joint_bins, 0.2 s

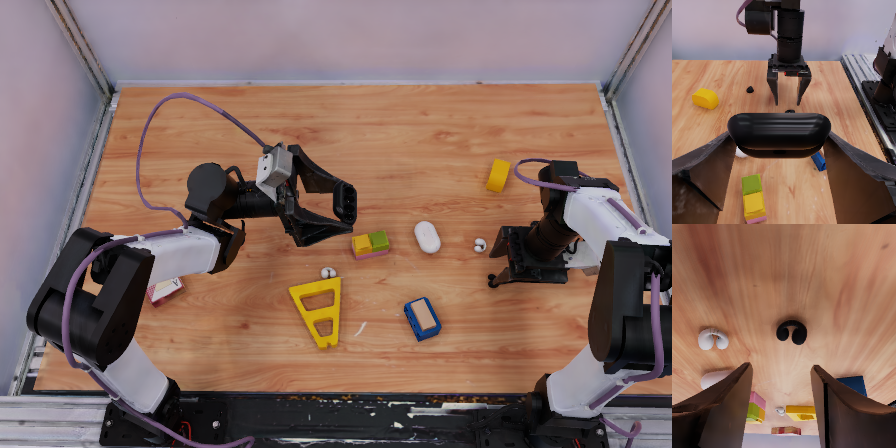R joints -3 93 57 -53 -8 86, 273 -266 49, 2 12 -99, -100 -2 -3, 50. L joints -23 95 42 71 66 -18, 284 11 235, 0 -99 13, -100 0 2, 68. Camera -160 -5 943, 50 3 -86, 2 -100 -3

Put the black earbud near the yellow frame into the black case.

128 128 128 128 128 128 139 128 128 128 128 128 128 76
